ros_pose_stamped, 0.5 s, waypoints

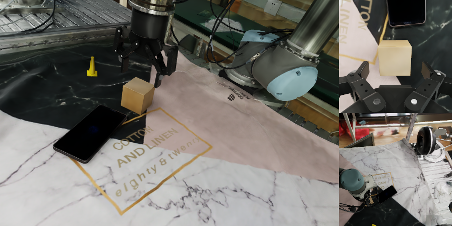R 408 -93 79, 0 0 -100, 31 -95 0, 87. Camera 757 252 370, -66 -45 -60, -68 70 22
pose: {position: {x: 0.4078, y: -0.0930, z: 0.0793}, orientation: {x: -0.987, y: -0.158, z: 0.000, w: 0.001}}
gripper: {position: 0.0874}

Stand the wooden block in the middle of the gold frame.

pose: {position: {x: 0.4068, y: -0.0914, z: 0.0393}, orientation: {x: -0.987, y: -0.161, z: 0.001, w: 0.003}}
gripper: {position: 0.0871}
